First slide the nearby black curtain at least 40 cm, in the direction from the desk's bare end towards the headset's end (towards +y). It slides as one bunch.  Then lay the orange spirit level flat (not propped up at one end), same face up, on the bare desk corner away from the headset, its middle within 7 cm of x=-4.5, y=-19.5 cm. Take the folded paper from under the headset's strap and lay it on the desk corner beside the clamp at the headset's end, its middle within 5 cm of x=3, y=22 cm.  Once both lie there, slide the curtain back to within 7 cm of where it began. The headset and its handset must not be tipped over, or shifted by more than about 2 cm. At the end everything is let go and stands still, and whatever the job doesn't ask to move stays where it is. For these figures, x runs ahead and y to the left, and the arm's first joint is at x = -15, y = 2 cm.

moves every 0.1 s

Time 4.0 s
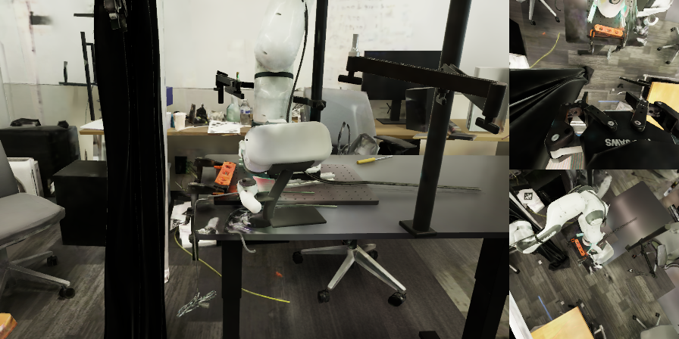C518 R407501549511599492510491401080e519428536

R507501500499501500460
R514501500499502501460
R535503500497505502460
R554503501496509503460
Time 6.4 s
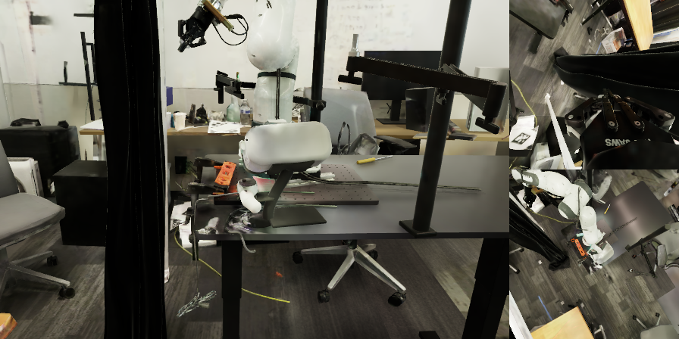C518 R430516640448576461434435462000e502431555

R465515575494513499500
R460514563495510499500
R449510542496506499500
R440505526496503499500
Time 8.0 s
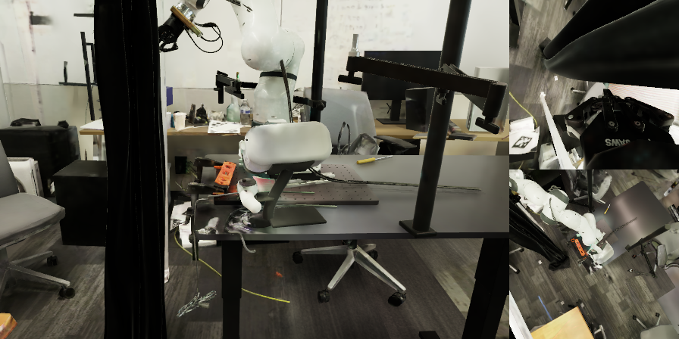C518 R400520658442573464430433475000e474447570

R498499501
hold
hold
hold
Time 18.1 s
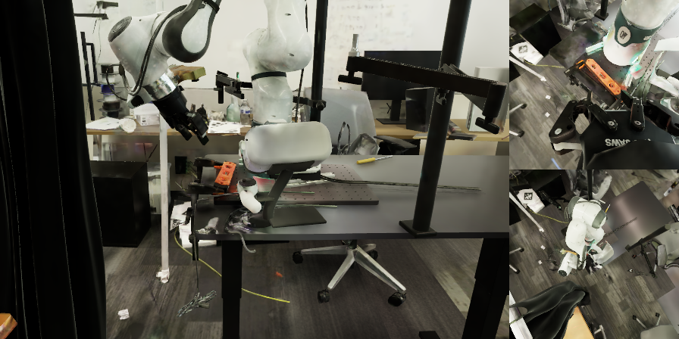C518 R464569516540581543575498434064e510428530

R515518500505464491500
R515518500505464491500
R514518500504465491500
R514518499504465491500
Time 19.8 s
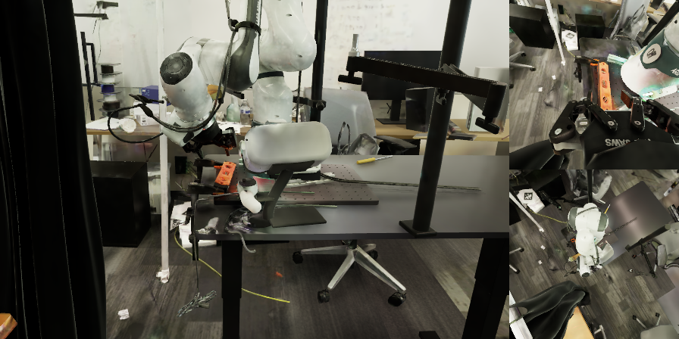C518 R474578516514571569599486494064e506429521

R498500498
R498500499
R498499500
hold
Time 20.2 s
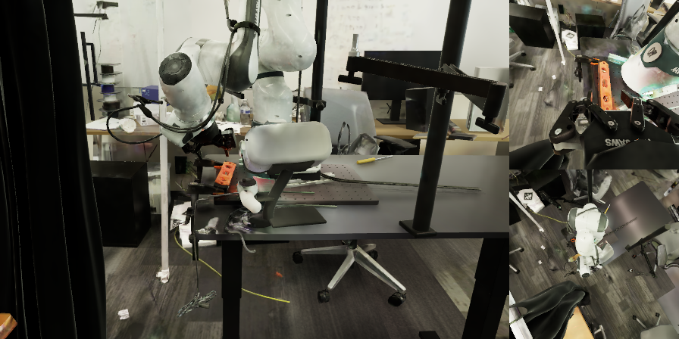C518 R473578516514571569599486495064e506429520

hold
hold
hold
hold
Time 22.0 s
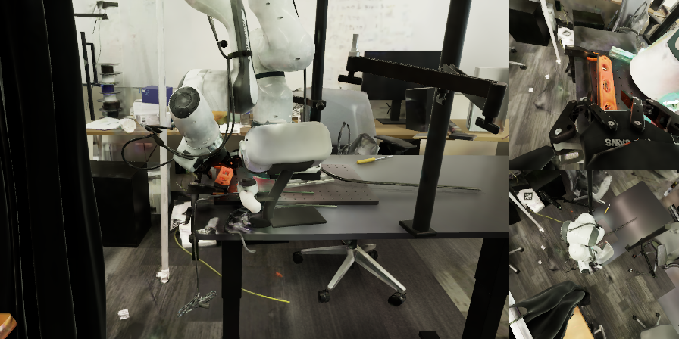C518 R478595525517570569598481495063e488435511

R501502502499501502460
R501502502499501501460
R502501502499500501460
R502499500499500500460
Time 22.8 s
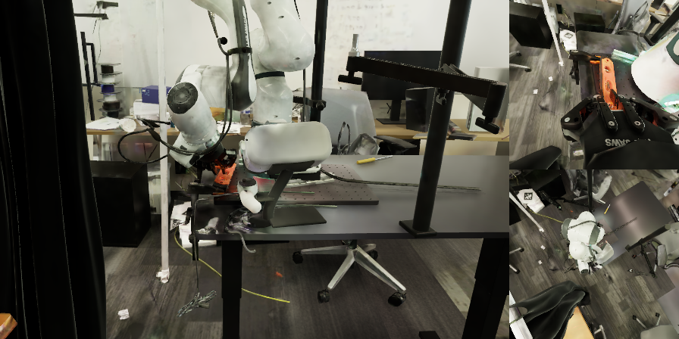C518 R476593525515570570599484494022e490434513

R507505501500500498516e495502497
R505503501500500499507
R503501500
hold
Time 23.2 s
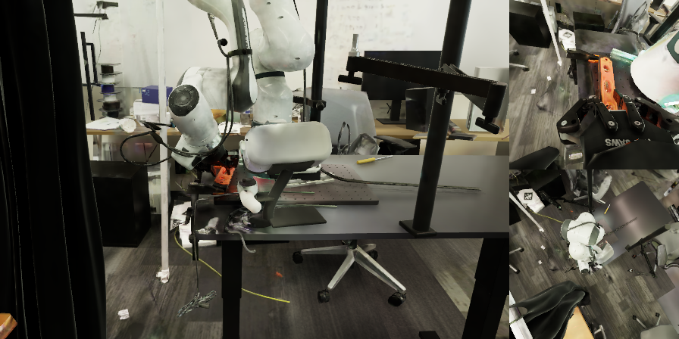C518 R477594526516570570598483494033e489434512

hold
hold
R503500500500501502528
R504499501500501504528
R505499501500501508525
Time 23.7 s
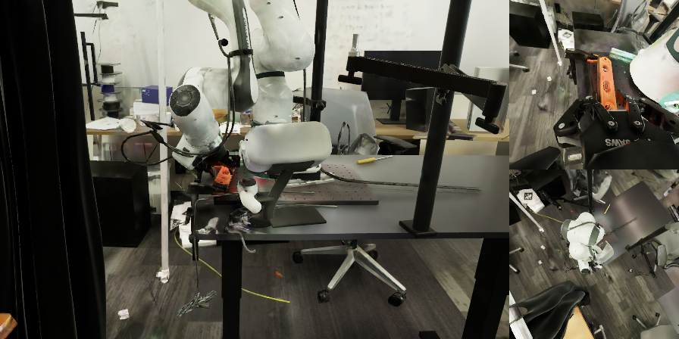C518 R478594526516570570599485493050e489434512

R506499502501501510515
R505500501501501510507
R504500500501500510500
R502502499500499507500
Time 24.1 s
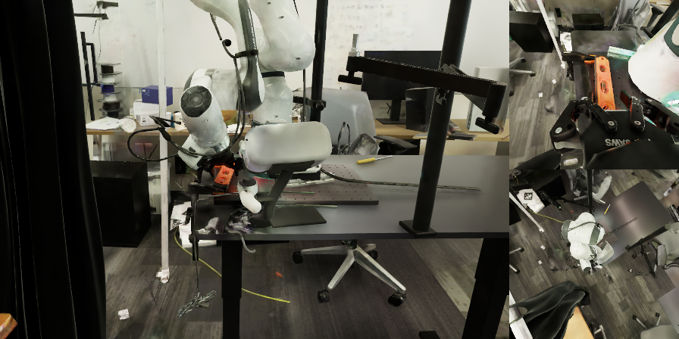C518 R480595526511570570599494490061e489434511

R500503499500499504500
R499503499
R499503499
R499503499
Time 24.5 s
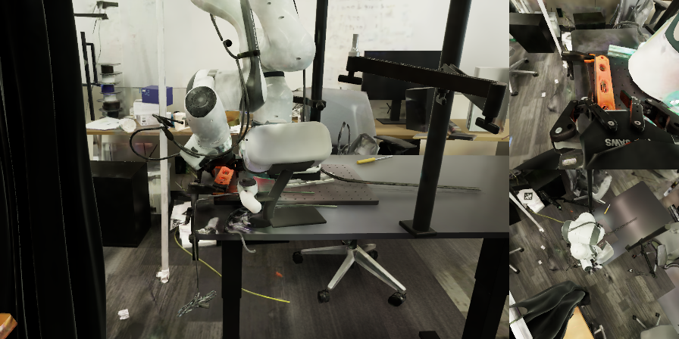C518 R480596526509571570599496491061e489435511

R499502499
R499502499501499501460
R498501499501499501460
R498501499500499501460
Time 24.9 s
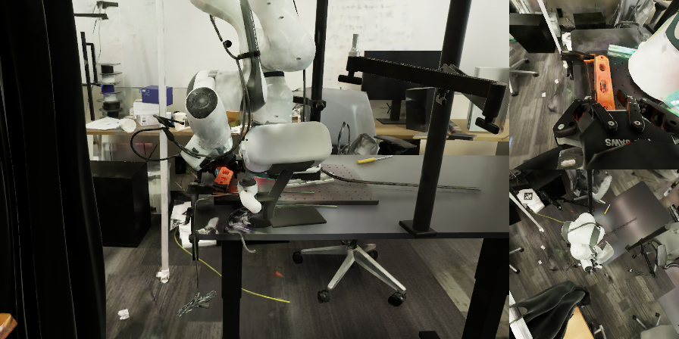C518 R480596526509571570600496491044e489435510

R498501499500499500460
R498500499500500500461
R498500499500500500463
R498500499500500500463
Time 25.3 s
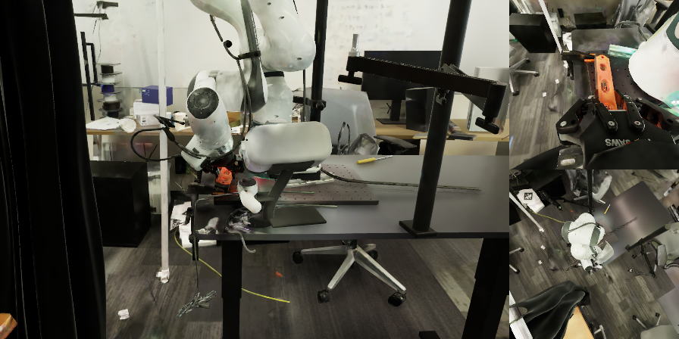C518 R480596526508571570600497492036e489435510

R498500499500500500463
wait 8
R502495500
R505490501
R502478504500502500490
R498467506500503500490
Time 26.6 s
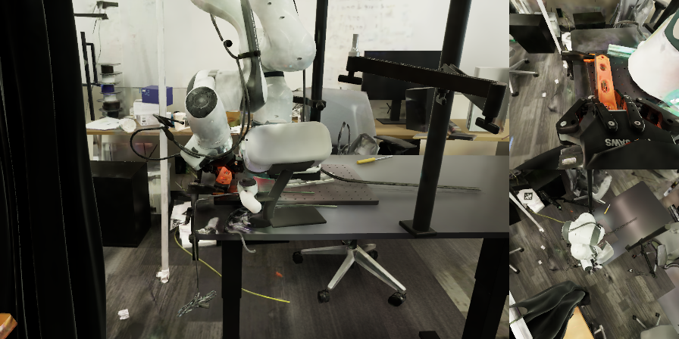C518 R480595526510571570599496490036e490434511

R487462520501509500490
R479462533501516500490
R471464550500525500490
R468466561499532498490
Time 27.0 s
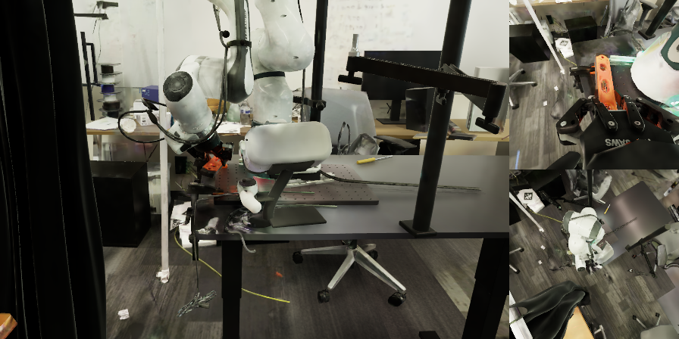C518 R472587533520571568596498473036e496431520

R474472564499535498490
R481477562500535498490
R499485559501535498490
R513491555501534498490
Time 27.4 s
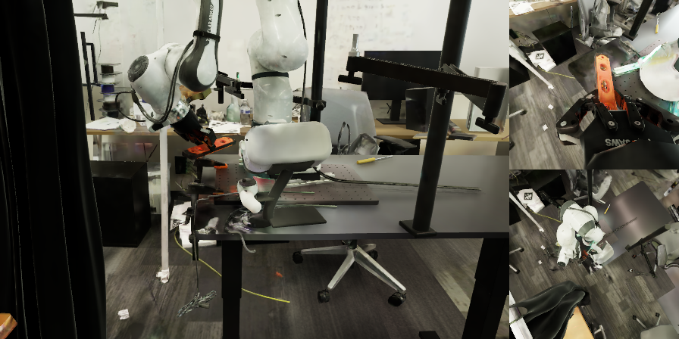C518 R466582552543571555580498440036e495430530

R523497552501534497490
R529500551500535497490
R530502550500536497490
R530502549500537497490
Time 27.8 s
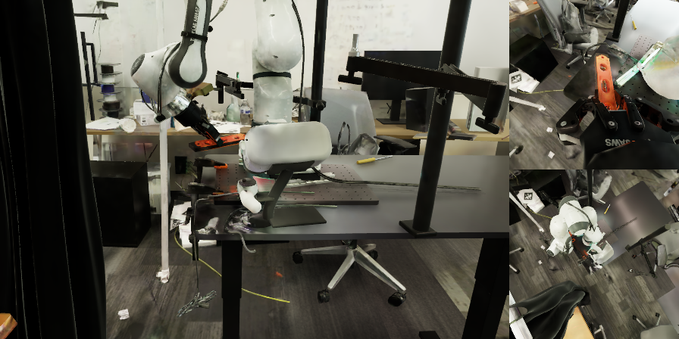C518 R473582568560571537554499416036e492430537

R528503546500536497490
R526504543499535498490
R523507535499531498490
R521510528498527498490
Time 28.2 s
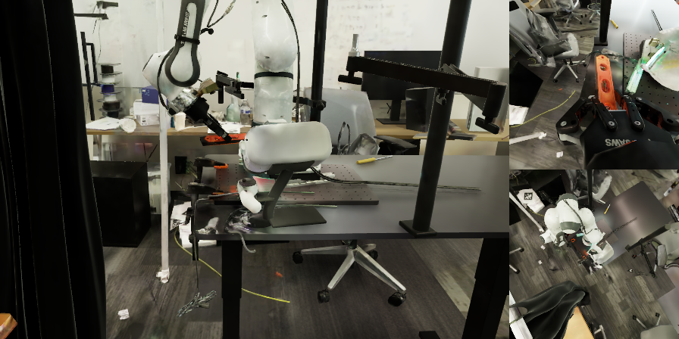C518 R480583582569570515522500402036e487433543

R519522517498521498490
R518533508497516499490
R515535501497511499490
R512533498497507498490
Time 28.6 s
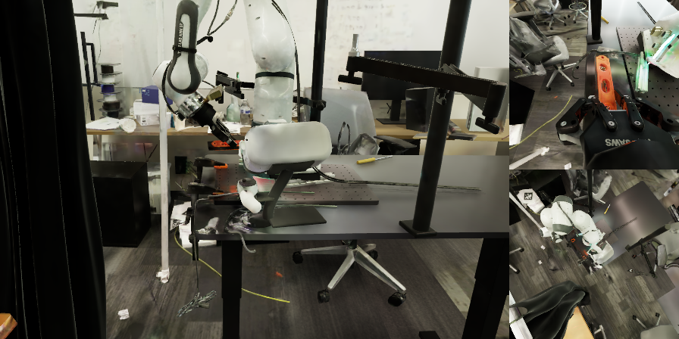C518 R485591587571570504506500400036e478437547

R508528496497504498490
R504525495497503499490
R502520494497502500490
R501517493496501500490
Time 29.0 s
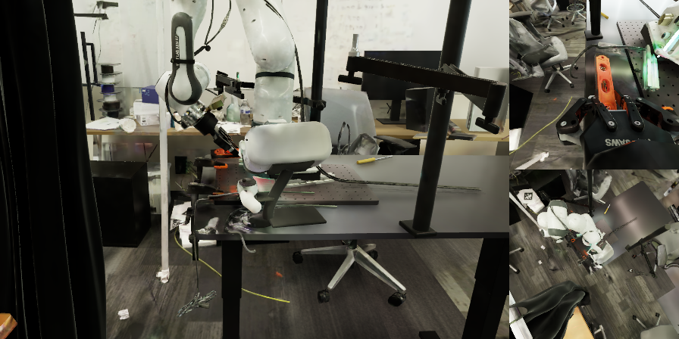C518 R486598588572569504504501400036e469442549

R500511492496501500490
R500507492496502500490
R500506491496502501490
R500506491496502501490
R500506491496502501490
R500506491496502501490
R500506491496502501490
R500506491496502501490
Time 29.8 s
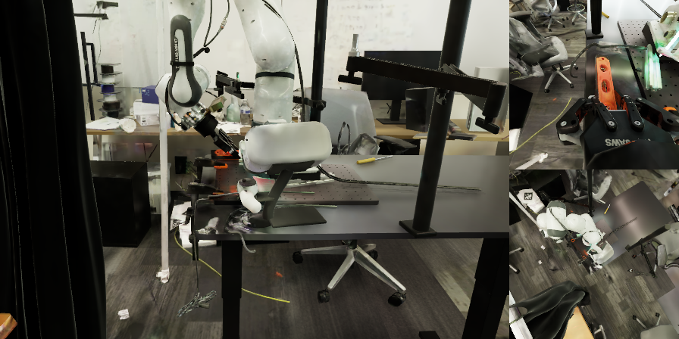C518 R486598588572569504504501400036e468443549

R500505491496502501521
R500505491496502501521
R500504491496502501521
R500503491496502501515
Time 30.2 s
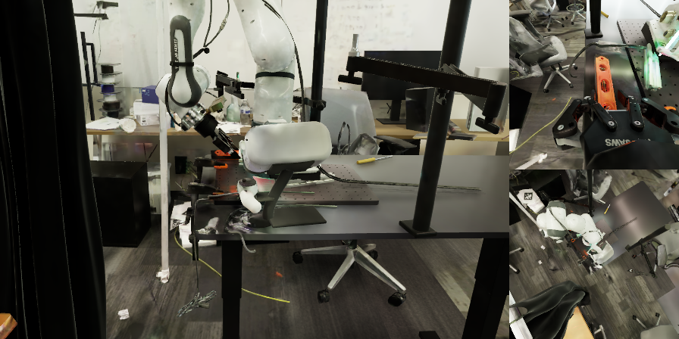C518 R486599587572569503504500400051e468443549

R496497493497501501506
R491490494
R481474492
R473459489497501500500
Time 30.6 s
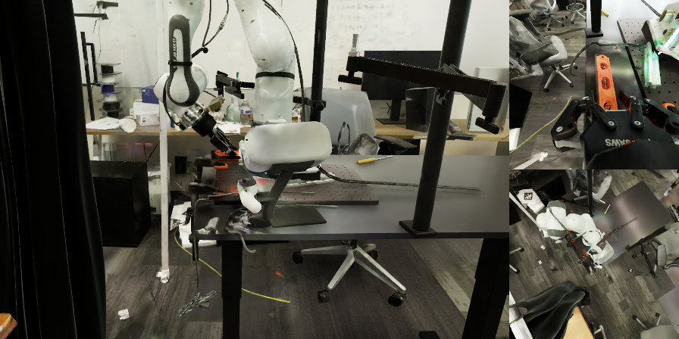C518 R484597588572569503504500400057e469442549

R469451475497501498500
R468450462497501497500
R471454441498501494500
R474459426499500491500
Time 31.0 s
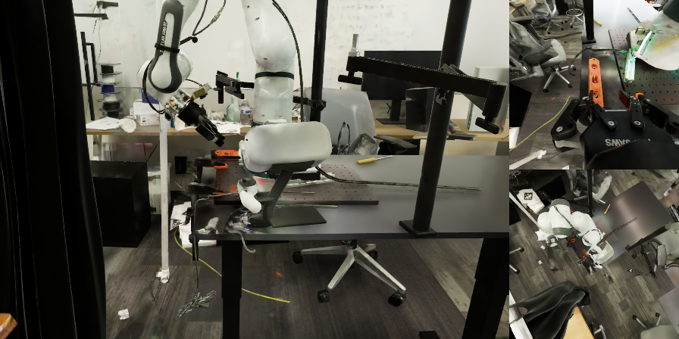C518 R474586579575567501503499400057e475438544

R480465414499499488500
R485470410499498487500
R499478409496496486479
R510484410494494486479
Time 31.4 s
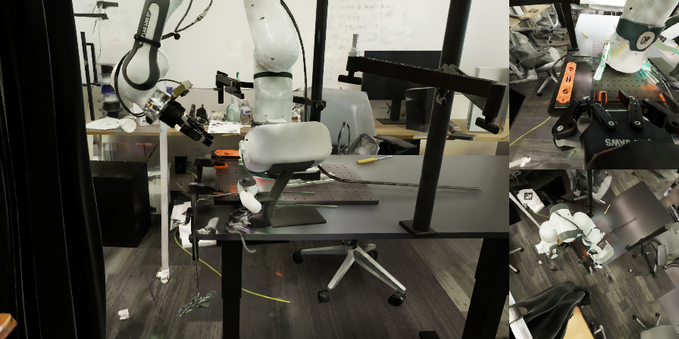C518 R468579553582558502506495400050e475437535

R525493414491492486481
R535501418489491486491
R542506422487490485500
R546508424486489485500
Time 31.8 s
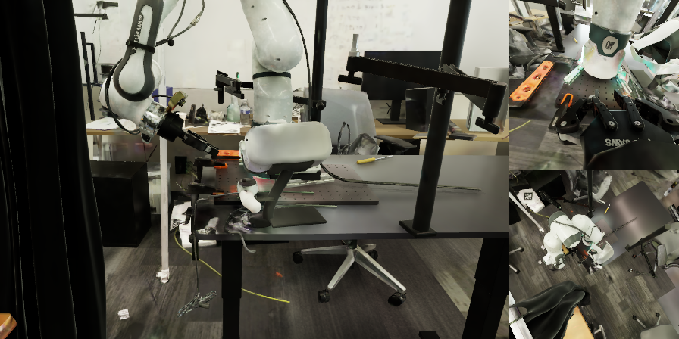C518 R476581528587548505515483402036e471440527

R543507434487490486500
R538505443488491488500
R528502459491493491500
R518500471493496494500
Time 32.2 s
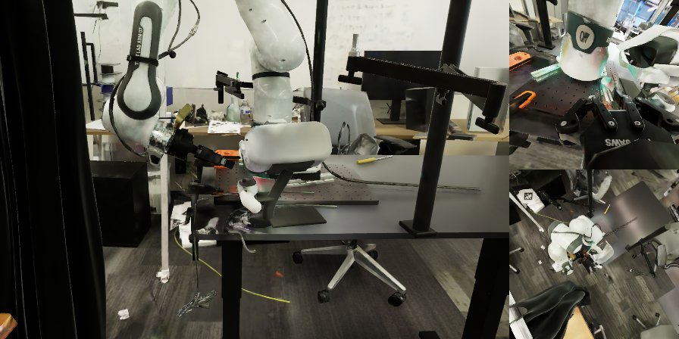C518 R486584511591540509522472406036e467444520

R509498483495498496500
R505497490496500498500
R503496494497500498500
R503495495
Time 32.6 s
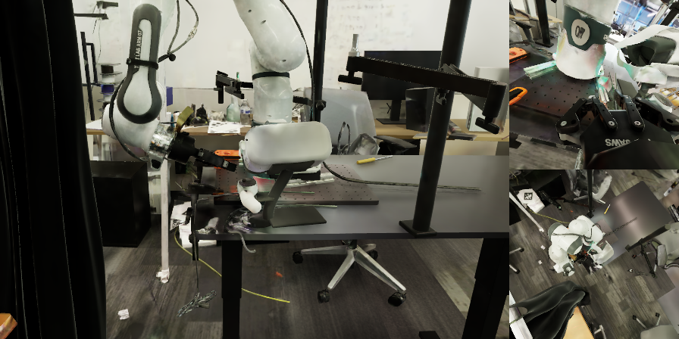C518 R487584509592539510523469408036e465445518

R503495495
R504495496
R503495496
R503495498
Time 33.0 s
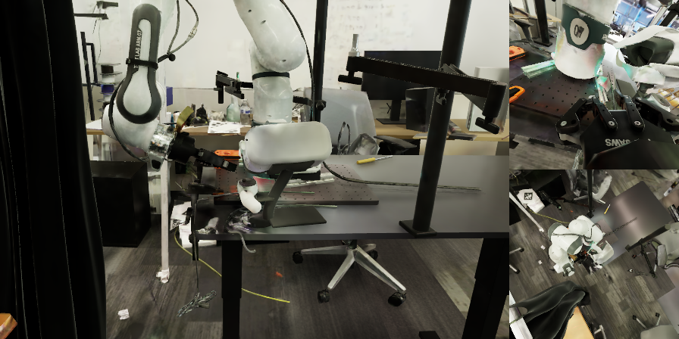C518 R488584508592538509522468408036e465445518

R502495499
R501496500
R500497500
hold
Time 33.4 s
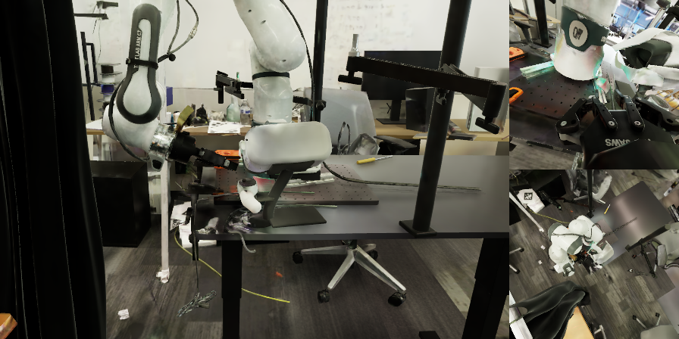C518 R488583508593537509522467408036e465445518

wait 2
R507502500
R515504501501501502500
R529509502
R541515504501500504500
R544518506501500504500
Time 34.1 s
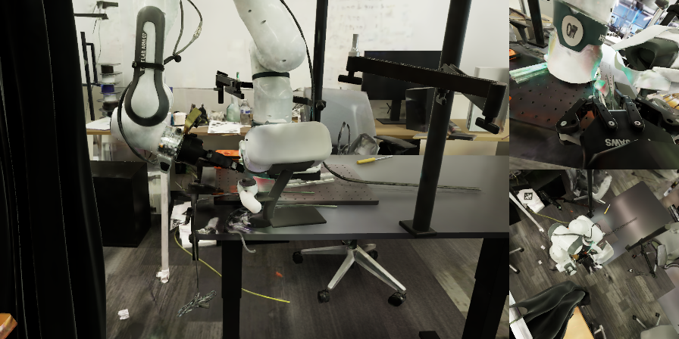C518 R495585507593536508520468408036e466445518

R542518506501499504500
R534515506501499504500
R526514505500499503500
R517511504500499503500
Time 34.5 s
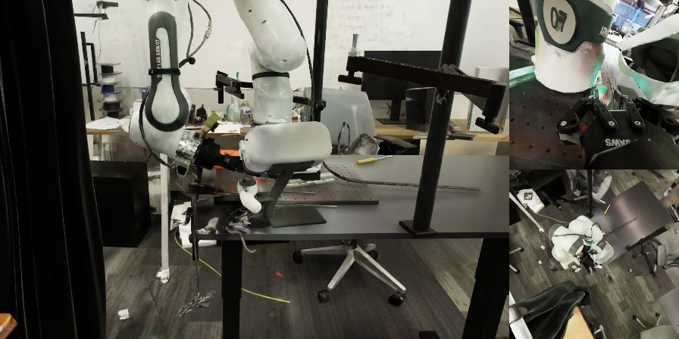C518 R504588508592537508521468408036e466445517

R510509504
R506507503
R504507503
R503507502
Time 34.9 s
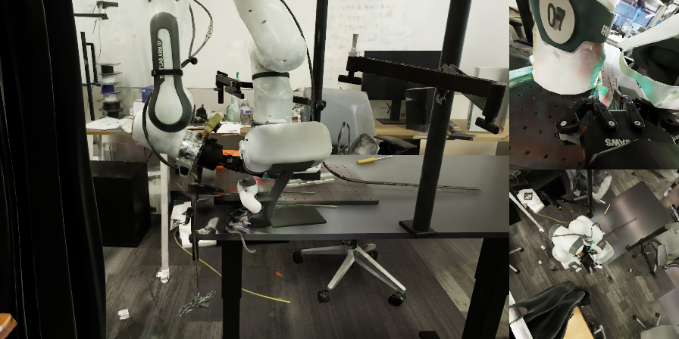C518 R505589509592538508521468408036e466445516

R503507502
R504505502
R503503502
R502502501
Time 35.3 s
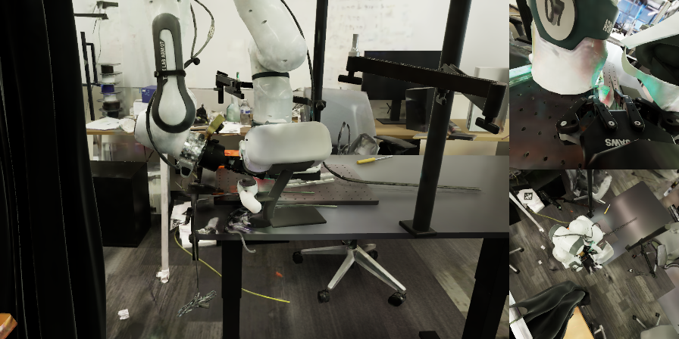C518 R506590509591539509522469408036e466445516

hold
hold
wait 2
R500502501500501500495
R500504501500501500495
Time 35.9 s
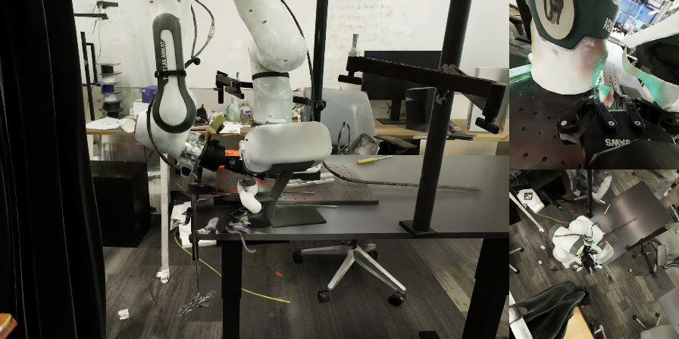C518 R507590509591540509523469408032e466445516

R499505501500500500489
R499505501500500499492
R499505501500500499487
R498504501500500499493
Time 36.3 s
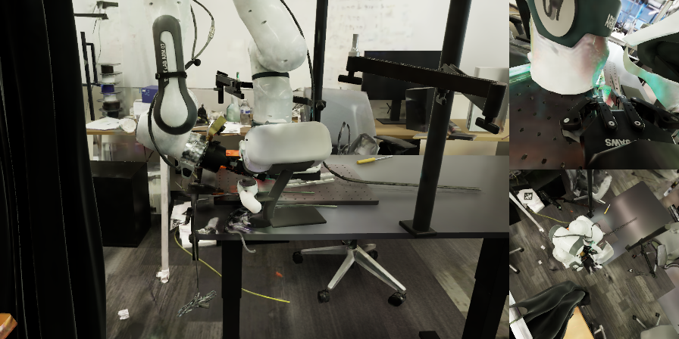C518 R507591509591540509523469408018e466446515

R498504501500500500479
R497504501500500500484
R496504501500500500487
R496504502500500500494
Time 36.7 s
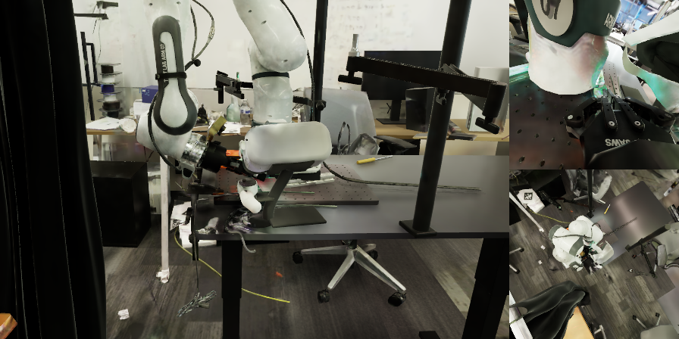C518 R507591509592539508522468408002e465446515

R496503502
R496503502
R491499501
R485495501
R473488500
